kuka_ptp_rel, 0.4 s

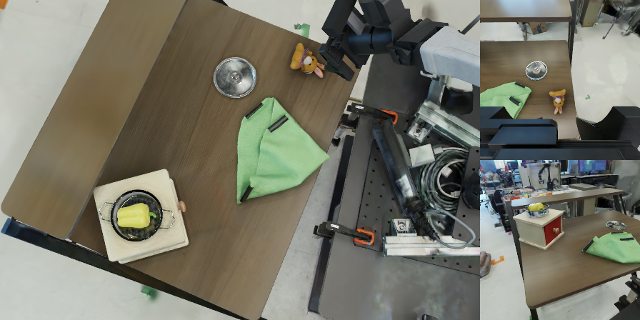R joints -34 99 57 -9 -16 -19, 354 -199 110, 66 -12 -74, -16 -99 1, 72. Camera 417 316 1199, 6 -22 -97, -96 -28 1

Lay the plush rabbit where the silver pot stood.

END
